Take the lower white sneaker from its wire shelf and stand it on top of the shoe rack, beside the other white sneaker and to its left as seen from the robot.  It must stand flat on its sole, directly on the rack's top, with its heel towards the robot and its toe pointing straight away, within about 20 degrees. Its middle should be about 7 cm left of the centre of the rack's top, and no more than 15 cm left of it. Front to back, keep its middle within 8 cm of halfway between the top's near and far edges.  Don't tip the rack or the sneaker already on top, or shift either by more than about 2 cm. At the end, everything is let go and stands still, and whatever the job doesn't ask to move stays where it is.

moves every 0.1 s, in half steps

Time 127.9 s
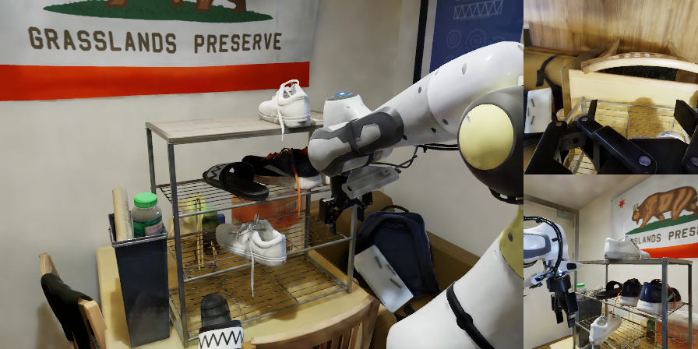C517 R559602481514598517413520455087e586516358

R473504516501498510491
R449508533501496518491
R437510541503494523493
R426512554504492527492
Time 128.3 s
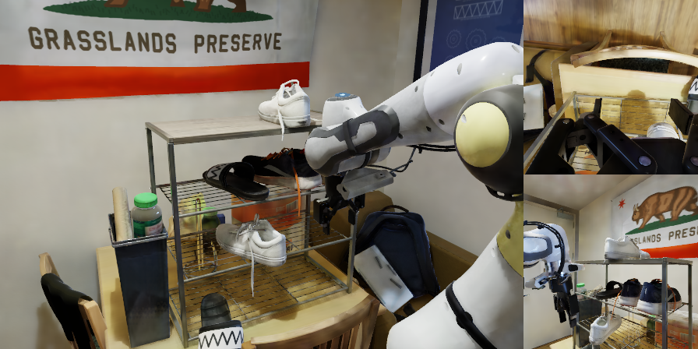C517 R555604483508598517412515455078e586516359

R420510561506492531492
R422510563508490531493
R420508565509490534491
R418508567511490534491
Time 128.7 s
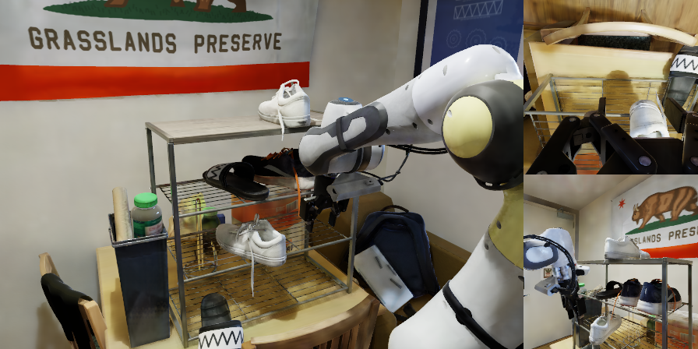C517 R542606491490597521412501452066e585515367

R429506558512490530491
R427506560514490530490
R424506562517488533491
R438504554516490527493
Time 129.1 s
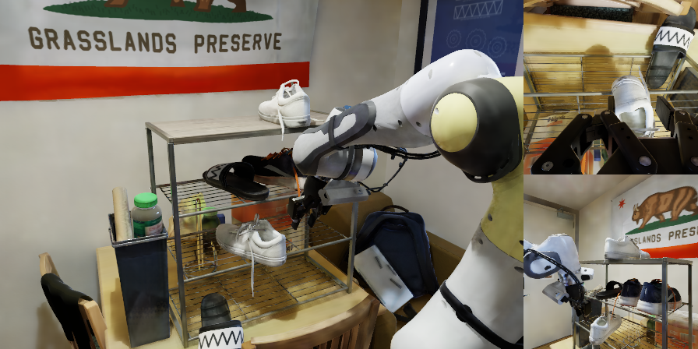C517 R530607498473593526415490448052e583515373

R442506552516490527492
R442506552518490527491
R456502542515492520493
R460502541516494518491
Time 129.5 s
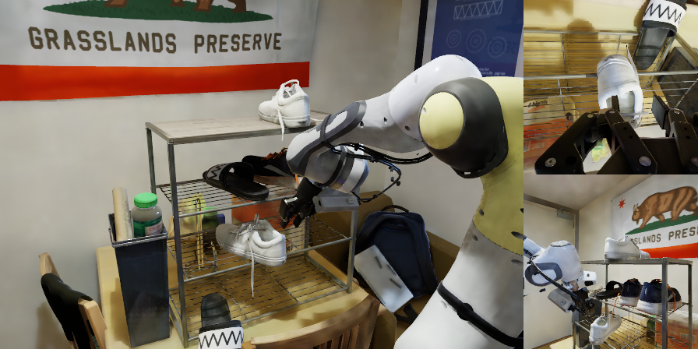C517 R522609503460586531419483445043e582515378

R460500541516494518491
R467498536514494516493
R471498536514494514500
R473498534514496512500
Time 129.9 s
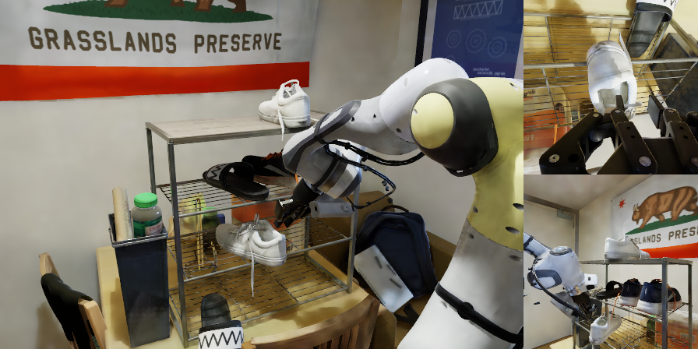C517 R517610506452581534421478442034e580515381

R475496533515496510500
R480498529513496508500
R484496528511496506500
R484496526511498508500
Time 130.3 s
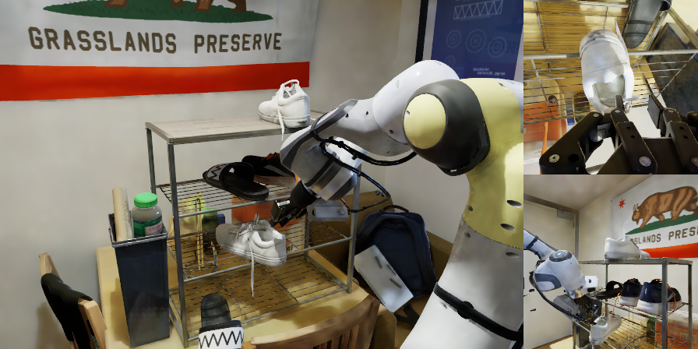C517 R514610508448577537423476440034e578516383

R484496528511498508500
R484496528511498508500
R486498526511498506500
R491496523510498503500
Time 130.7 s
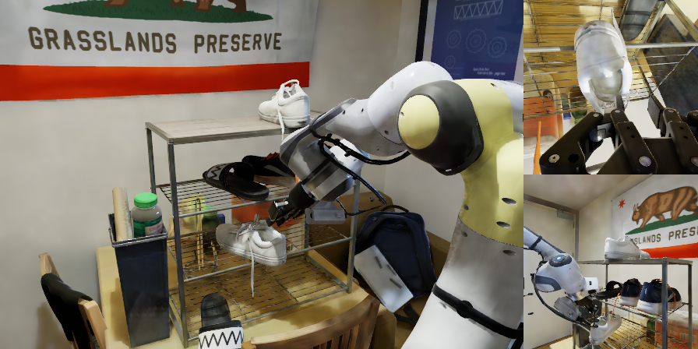C517 R512610510444574538425475439034e577516384

R495496520508498501500
R497494518506498499500
R500494516
R500494514
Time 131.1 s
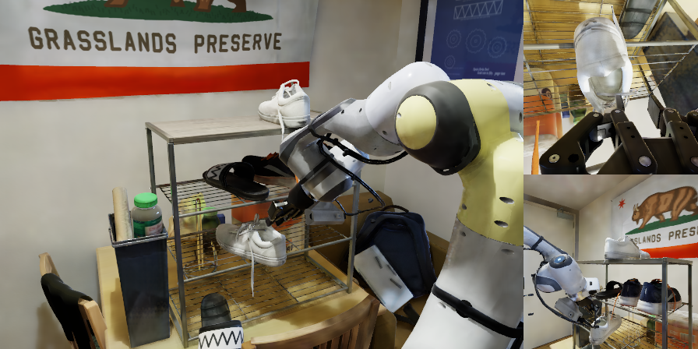C517 R511610511443573539425475438034e576516385

R500494514
R500496512
R499498508
R499500504
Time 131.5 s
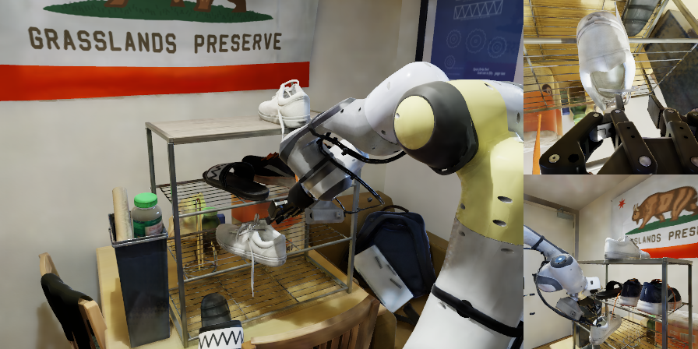C517 R511610512444572540426477437034e576516386

hold
hold
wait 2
R481518503
R462536509
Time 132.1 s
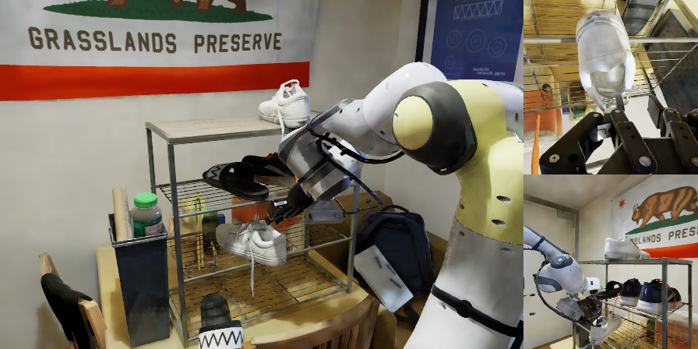C517 R511610512443572540426477437034e576516386

R451550519
R447560529
R450558535
R456554536
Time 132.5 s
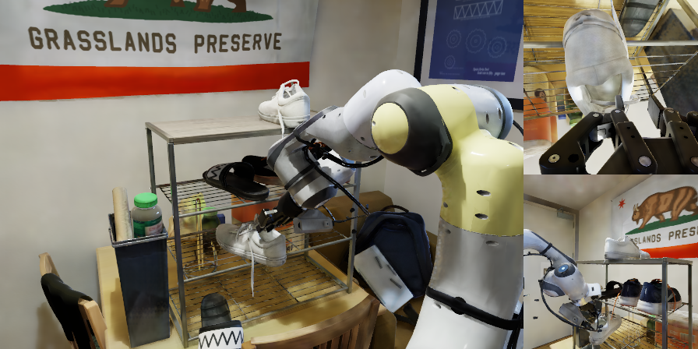C517 R504618515443572540426476437034e569519393

R465546533
R470540528
R475536521
R480532515
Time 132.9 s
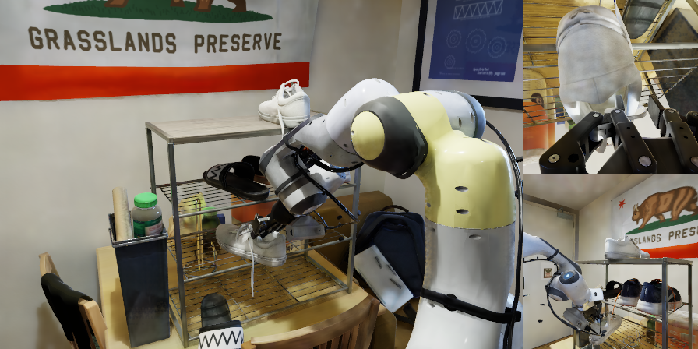C517 R500625518444572540426477437034e563521398

R484528510
R487524508
R489520505
R492518503
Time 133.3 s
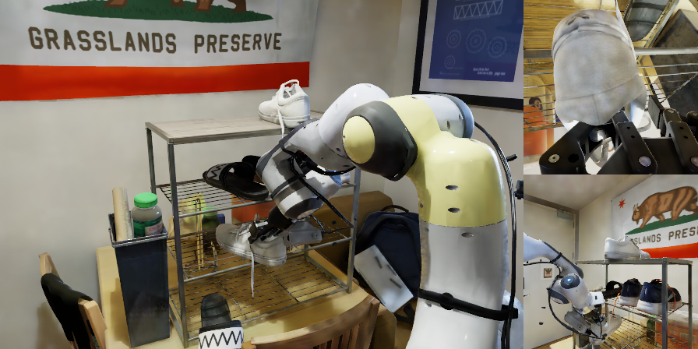C517 R498628519444572540426477437034e561523401

R494512501
R496506501
hold
hold
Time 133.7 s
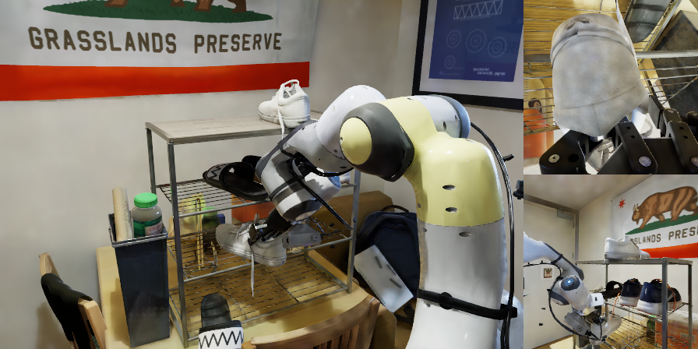C517 R498630519444572540426477437034e560524401

hold
hold
R500500500500500502465
R502500500500500500465
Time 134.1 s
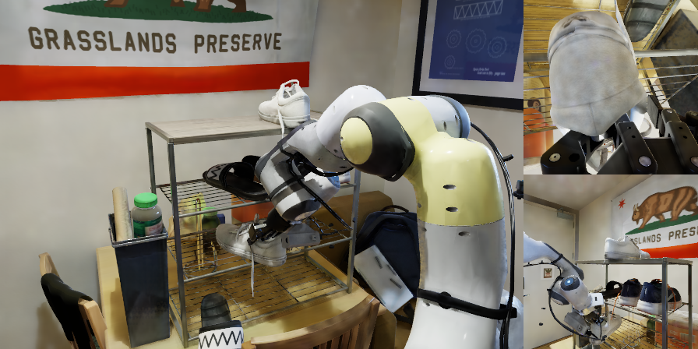C517 R498630519444572540426477437027e560524402

R502500500500500500468
R500500500500498500477
R500500498500498500487
R500500498500498500488
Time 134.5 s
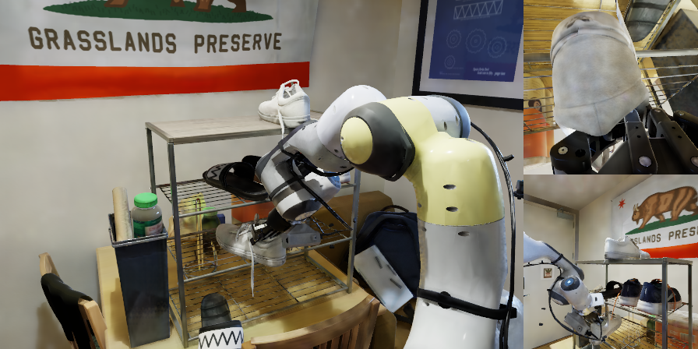C517 R498630519444572540426477437011e561524402

R500500498500498500488
R500500498500498500489
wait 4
R503490494501500506490
R507482491502498512490
R512468486501498518490
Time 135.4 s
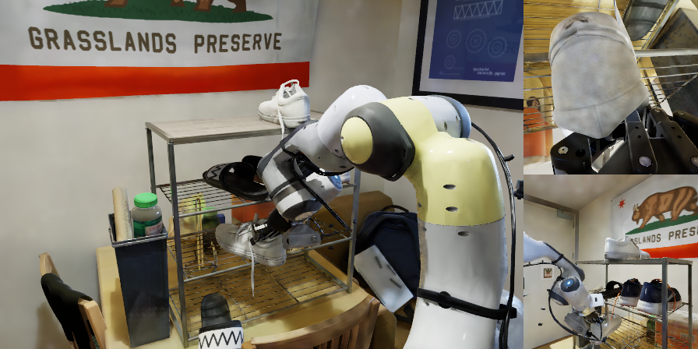C517 R498630519442571540427476437010e561523402

R519454481503498521490
R519456481504500517490
R513458480502500512490
R505462479503500508490
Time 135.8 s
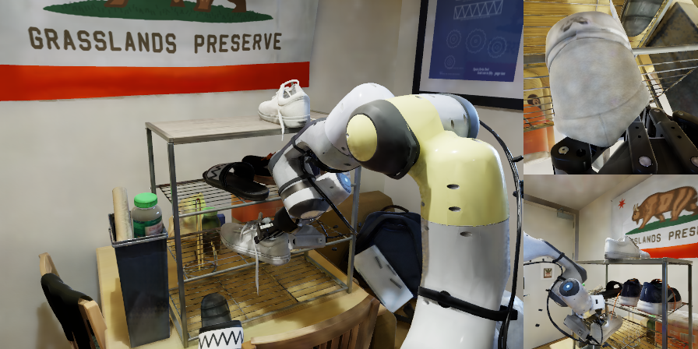C517 R501628519438567541428472437010e563523401

R497466479501498506490
R495468481501498506490
R494468483501498506490
R496472485501500506490
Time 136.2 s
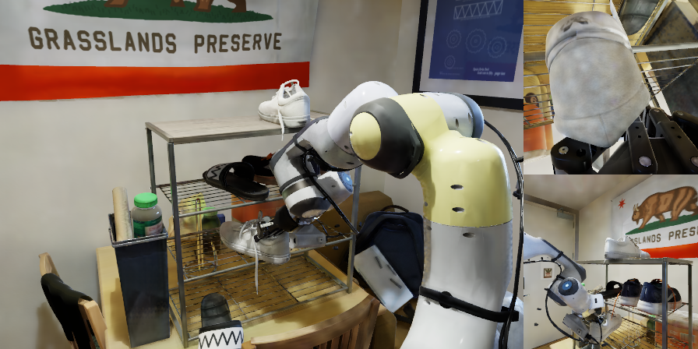C517 R500626518437566541429471436010e564522400

R498478488
R499488492
R499498496
R498504500
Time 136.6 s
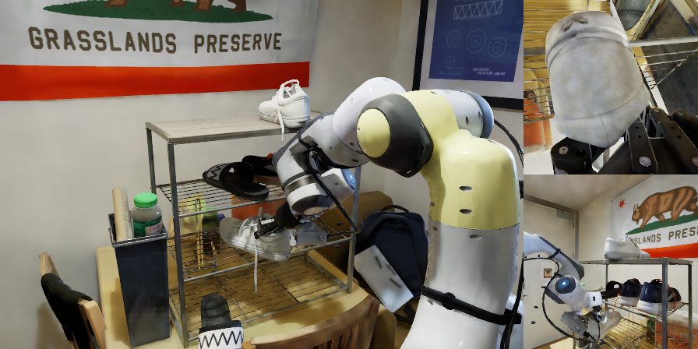C517 R500623516436565541429470436010e566521397

R497508504
R497506506
R499506508
R499504508
R501504508
R501504508
R501504508
